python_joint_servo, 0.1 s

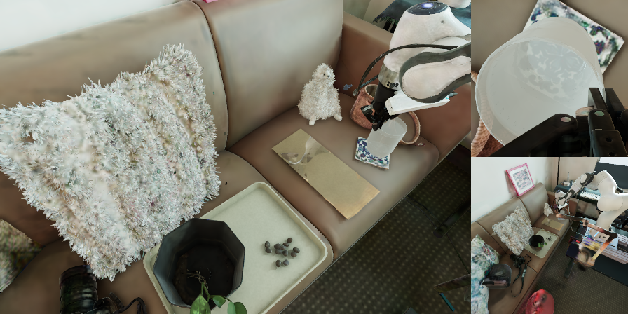R joints -50 74 24 -77 -51 139 29, 572 -361 133, -7 -12 -99, 50 86 -14, 6. Camera 381 338 697, 49 -39 -78, -60 -80 2
arm.servo_j([-0.873, 1.288, 0.415, -1.349, -0.896, 2.431, 0.499])
arm.gripper.move(0.006)

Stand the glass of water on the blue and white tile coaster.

arm.servo_j([-0.870, 1.303, 0.410, -1.341, -0.900, 2.439, 0.501])
arm.gripper.move(0.000)
